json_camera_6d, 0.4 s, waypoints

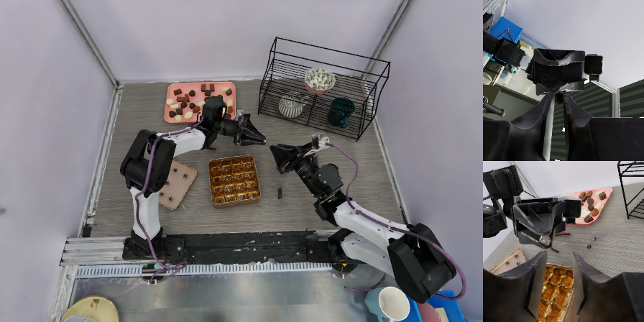R 116 -44 838, -52 -80 32, 74 -22 64, 30. L 66 -71 858, 98 21 0, 18 -85 -50, 12. Camera 939, -1 -45 -89
{"right": {"position": [0.116, -0.044, 0.838], "rotation": [0.438, -0.564, -0.700, 0.736, -0.222, 0.640], "gripper": 0.030}, "left": {"position": [0.066, -0.071, 0.858], "rotation": [0.105, -0.490, 0.865, 0.177, -0.847, -0.501], "gripper": 0.012}}

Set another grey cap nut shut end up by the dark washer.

{"right": {"position": [0.112, -0.053, 0.809], "rotation": [0.499, -0.497, -0.710, 0.689, -0.270, 0.673], "gripper": 0.030}, "left": {"position": [0.078, -0.075, 0.842], "rotation": [0.169, -0.476, 0.863, 0.169, -0.849, -0.501], "gripper": 0.000}}
